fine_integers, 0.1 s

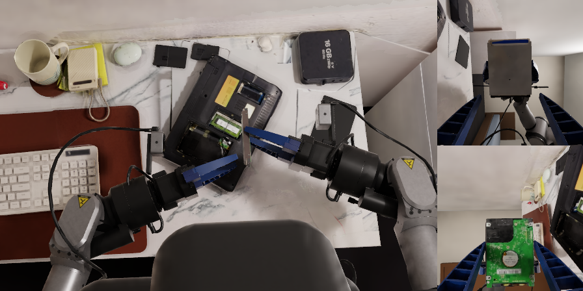R 322 -78 190, 41 91 -2, 0 -2 -100, 73. L 272 -38 189, 33 -94 1, 0 1 100, 88. Camera 117 -7 1188, 19 -1 -98, -5 -100 0
32208,-7839,18975,-15673,3252,-3359,7348,27179,-3803,18946,15425,2688,2628,8792

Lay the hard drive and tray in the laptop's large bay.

32188,-7855,18979,-15658,3270,-3364,5814,26690,-5084,18960,15451,2633,2565,8762
